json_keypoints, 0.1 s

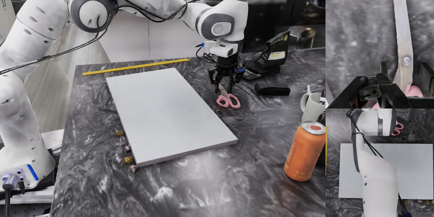R 740 9 13, 0 0 -100, 97 -26 0, 48. Camera 192 -803 553, 28 78 -55, 94 -34 0
{"arm": {"points": [739.1, 8.7, 132.6, 706.5, 18.0, 12.5, 772.6, 0.5, 12.6]}}

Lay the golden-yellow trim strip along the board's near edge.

{"arm": {"points": [736.5, 10.9, 163.3, 703.5, 20.1, 43.4, 769.6, 2.9, 43.3]}}
